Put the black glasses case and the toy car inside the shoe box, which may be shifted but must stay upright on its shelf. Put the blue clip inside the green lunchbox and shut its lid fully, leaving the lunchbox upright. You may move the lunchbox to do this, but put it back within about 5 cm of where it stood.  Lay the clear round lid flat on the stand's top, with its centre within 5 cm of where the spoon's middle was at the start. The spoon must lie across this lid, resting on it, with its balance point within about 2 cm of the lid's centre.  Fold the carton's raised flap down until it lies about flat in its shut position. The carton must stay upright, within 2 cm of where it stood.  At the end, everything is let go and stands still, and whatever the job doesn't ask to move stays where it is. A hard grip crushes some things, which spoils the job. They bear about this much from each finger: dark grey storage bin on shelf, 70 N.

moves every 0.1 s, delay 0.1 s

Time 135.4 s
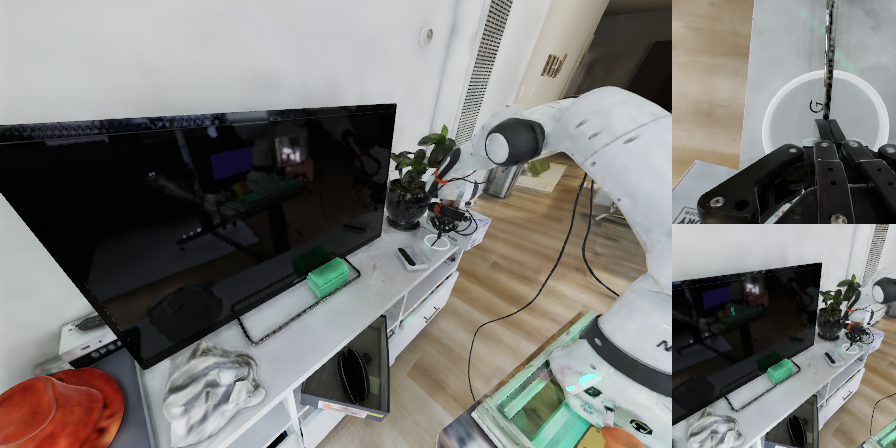C532 R630658472498600495426502567004e615521381

R497512506
R497511505
R496510504
R495509503
R495510503
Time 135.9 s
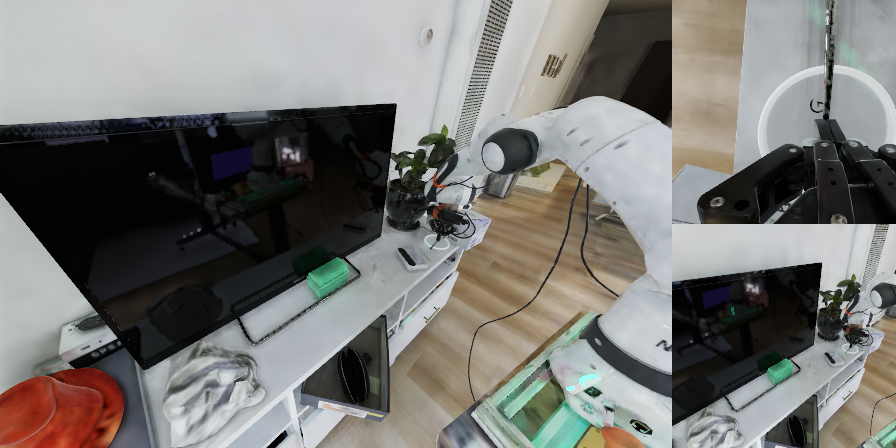C532 R630662473498600494426502567004e615526383

R495510503
R496507503
R496505503
R496502503
R495501503
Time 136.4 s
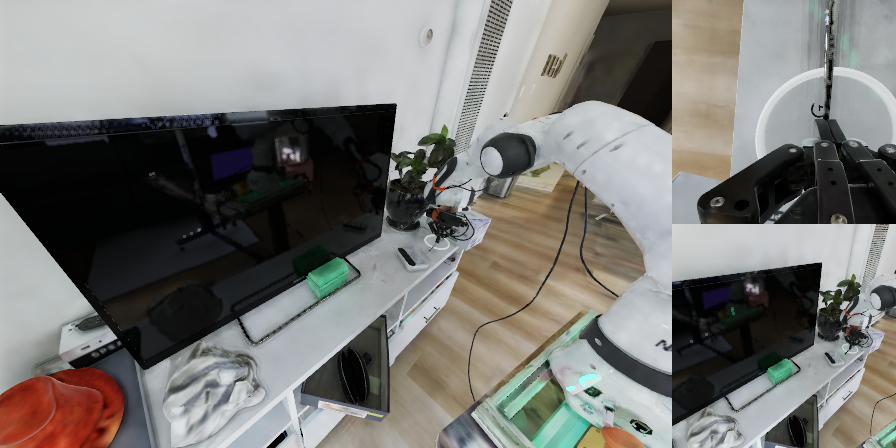C532 R630665473498600494426502567004e616528383

R495500502
R495500502
R497501501
R498501501
hold
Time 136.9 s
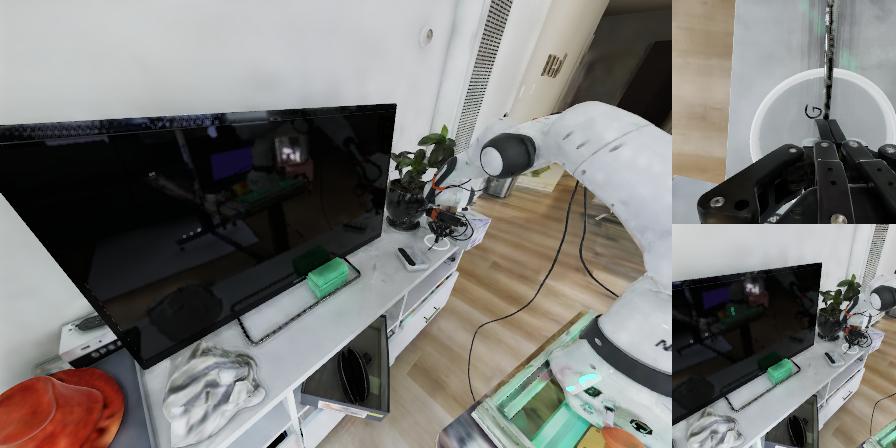C532 R629665473496600495427501568004e616528383

hold
hold
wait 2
R500499500500500500520
R500500500500500500520
R500500499500500500519
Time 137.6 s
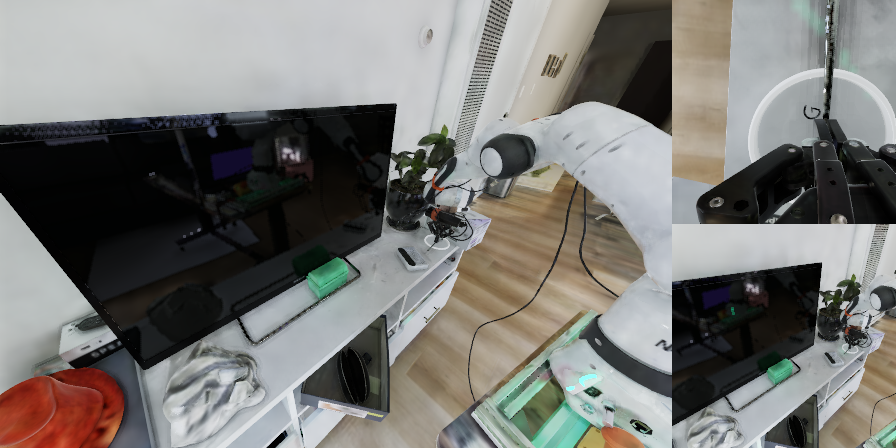C532 R629665474496600495427501568019e616528383

R500500499500500500509
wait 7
R500491499
R500483499
R506477494501504499500
R511473488501508498500
R520478478502515497500
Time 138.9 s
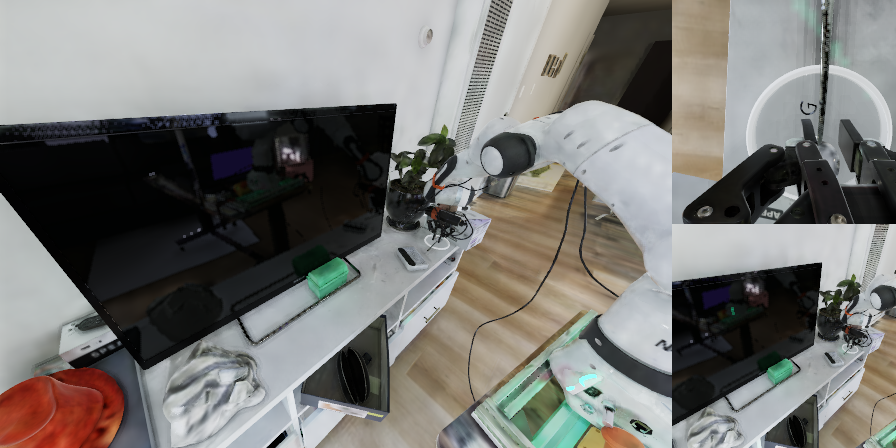C532 R630662474496600496428500569024e616526383

R526484470503520495500
R523493469503520495500
R519499470502518495500
R511503477501513496500
R506506484501508497500
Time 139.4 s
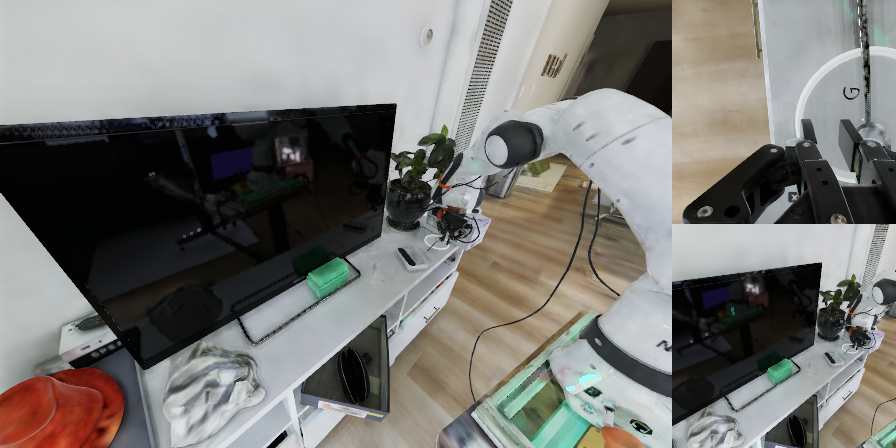C532 R638663467498600499443500582024e615521381

R503508491501505497500
R501510495501504498500
R500508498501503498500
R500505499502502498500
R501502501502502498500
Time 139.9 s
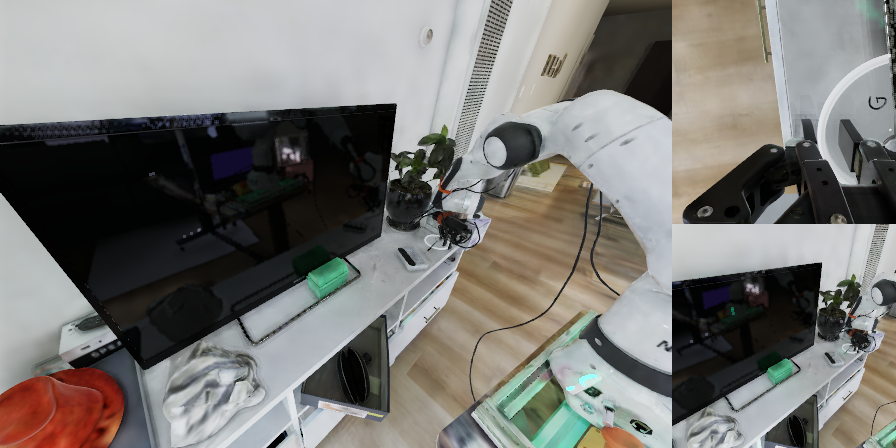C532 R639666464499600499445501583024e614522381

R501500501502502498500
R501499501501502498500
hold
R500499500501502499476
R500499499501501499476
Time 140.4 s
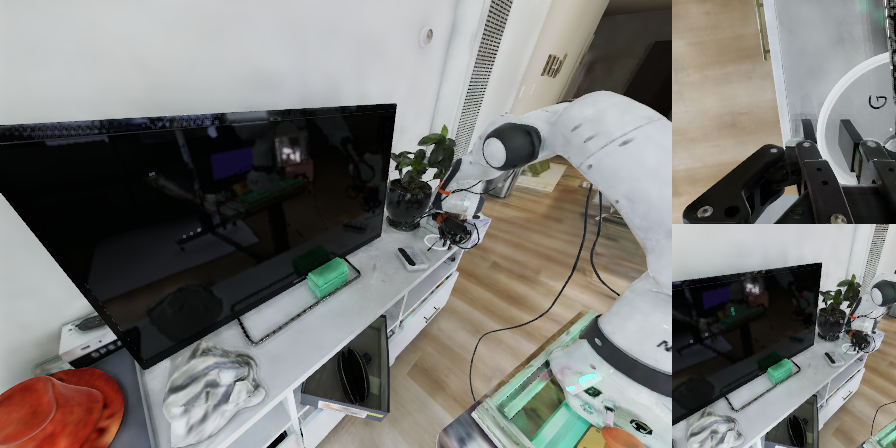C532 R639666465500600500446500584021e614522381

R500499498500501499479
R500499498500500499489
R500499498499500499492
R501499498499500500492
R501499498499500500492
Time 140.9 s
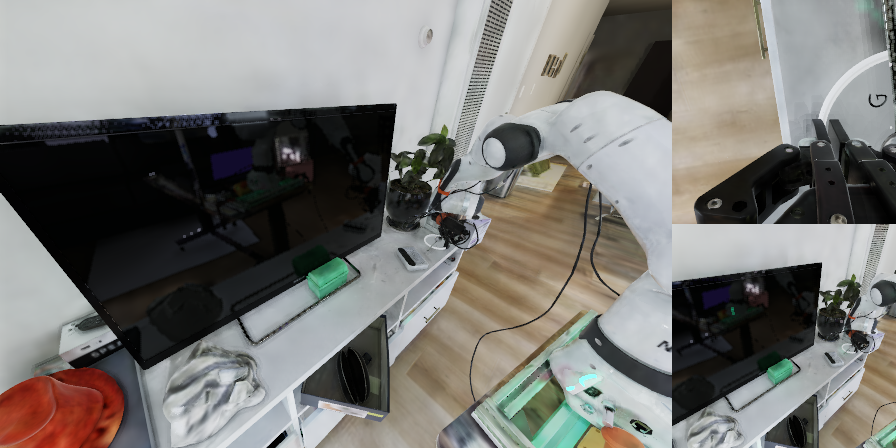C532 R639666465501600501447500585008e614522381

R501499498
R501499498
R501499498
R501499498
R501492497
R500484497
R498475493
R495466491
R493462488
R492462485
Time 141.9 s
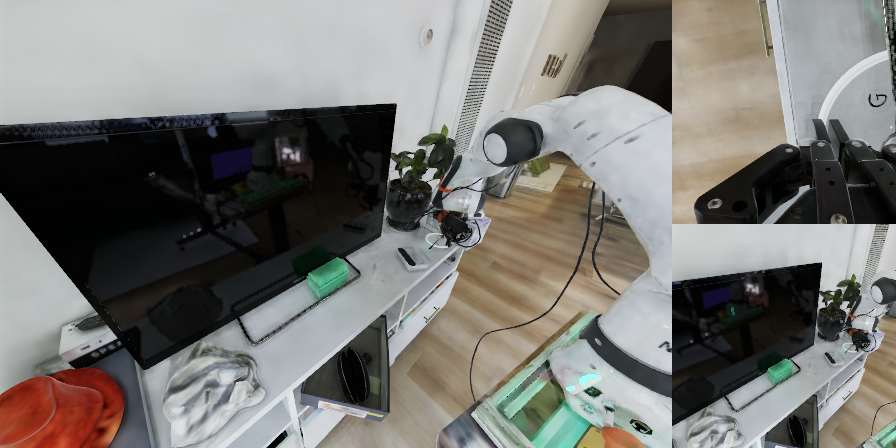C532 R639659463502600500447501585008e613517379

R493472487
R495481490
R497489494
R498494497
R499495499
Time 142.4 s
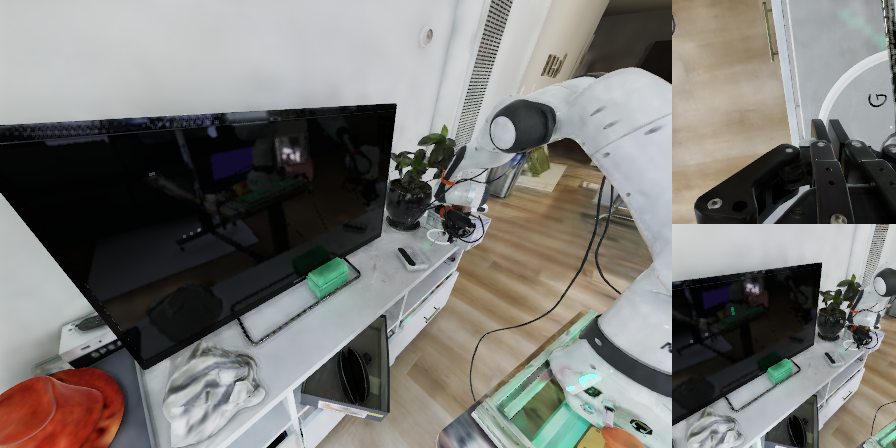C532 R638655460501600500447501585008e612511377

R498495501
R498494502
R498495502
R498497501
hold
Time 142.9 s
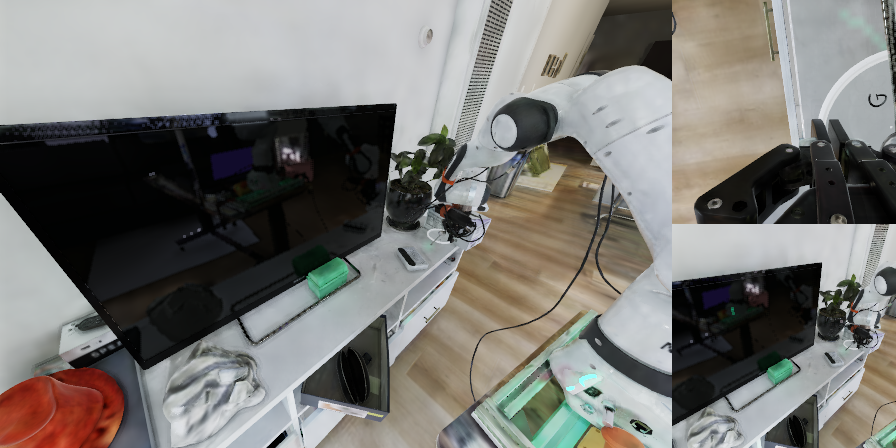C532 R638653460501600500447501585008e612510377

hold
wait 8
R492499497
R483497492
R470495486
R461491481
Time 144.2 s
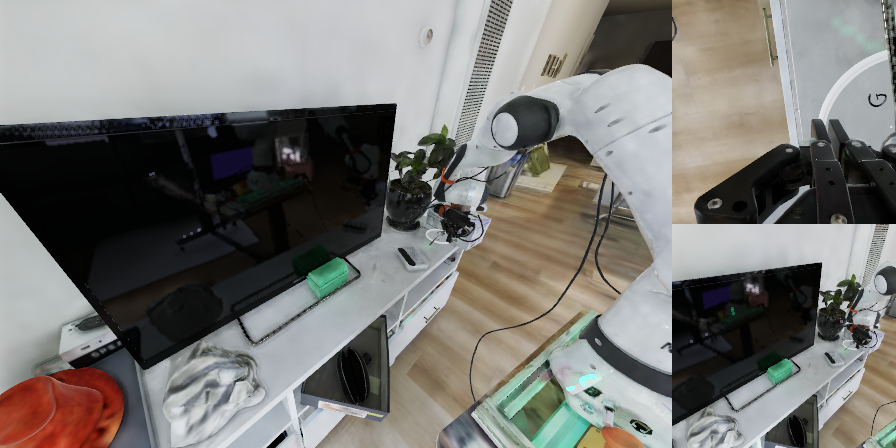C532 R634654459500600499447501585008e610509375

R458489479
R458489478
R459489477
R461490476
R474492482
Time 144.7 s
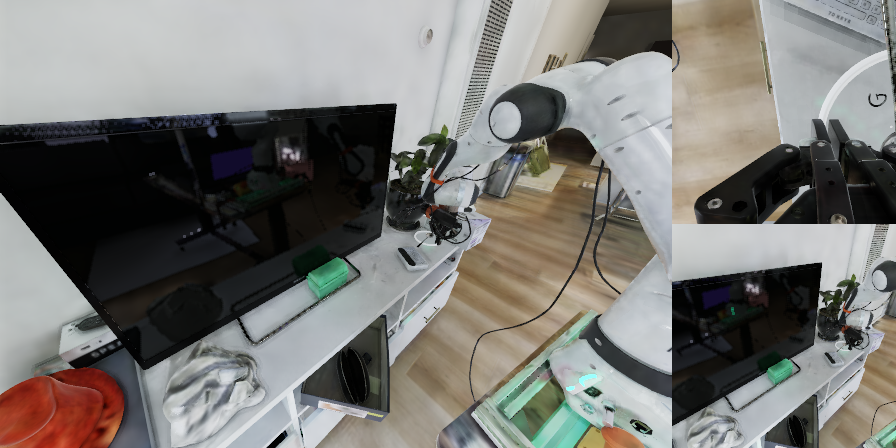C532 R616651451499600498447501584008e604504370

R474493483
R472493483
R466493481
R474494486
R471495485503500498492
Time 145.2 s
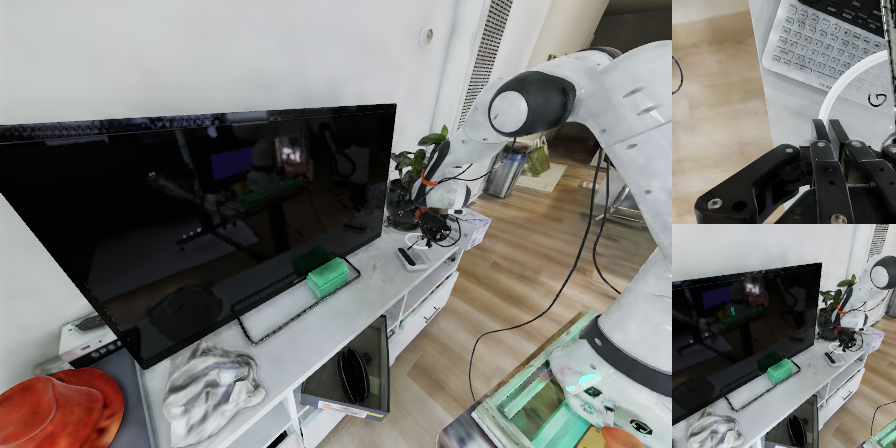C532 R603650444500600498446502584008e598501365

R470497484503500498492
R470497484
R466499482
R464501482
R468501484
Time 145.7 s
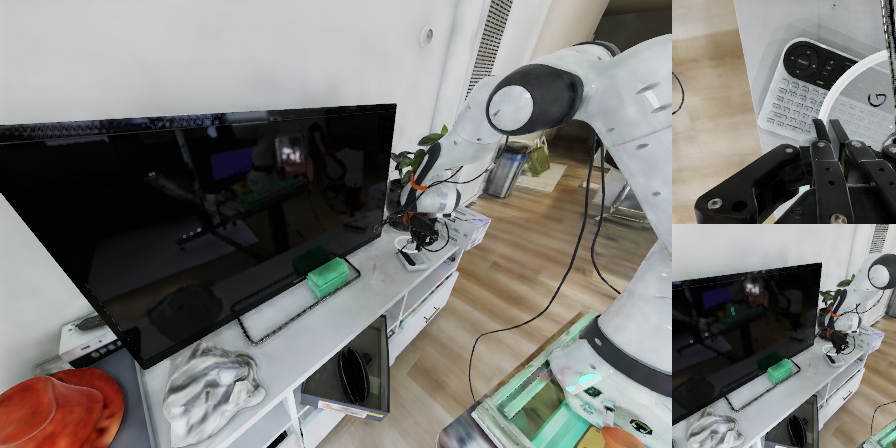C532 R590651438500600498446502584008e592500361

R468503484
R467504484
R470505487
R468508487
R469511487
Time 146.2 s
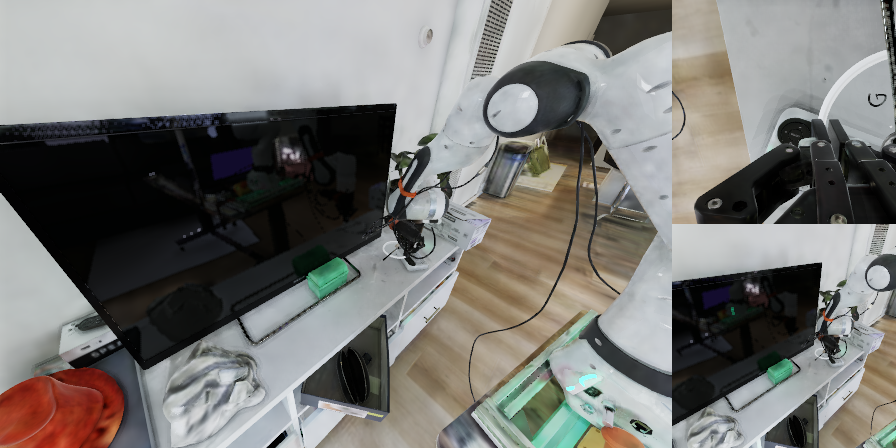C532 R576652430500600498446502584008e587500356

R474512491
R481517494503501499492
R487521498503501499492
R494519503503501499492
R497521507503501499492
